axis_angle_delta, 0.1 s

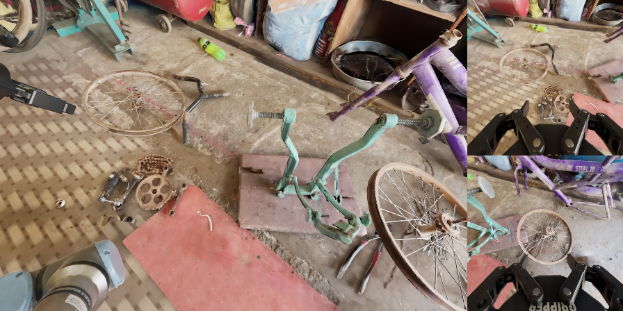R 369 -502 415, 42 4 -91, 2 -100 -3, 88. L 374 501 418, 52 0 -86, -6 -100 -4, 88. Camera 152 4 751, 54 19 -82, 33 -94 -1

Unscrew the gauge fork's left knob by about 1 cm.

right position: -0.1 1.0 -0.7; rotation: 0.33 0.95 0.00 5.2
left position: -0.1 -1.9 -0.6; rotation: 0.25 -0.60 -0.76 5.2; gripper: 8.3
